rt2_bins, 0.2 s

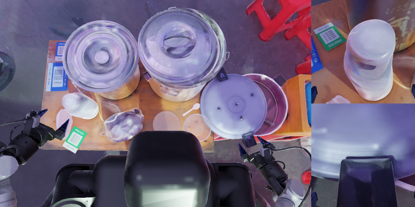R 135 -488 18, 78 28 -55, 34 -94 -1, 103. L 241 410 247, 74 -33 -59, -41 -91 0, 103. Camera 126 -6 1151, 18 0 -98, 0 -100 0

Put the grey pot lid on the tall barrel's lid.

0 128 129 128 129 127 128 0 128 128 128 128 128 128 0
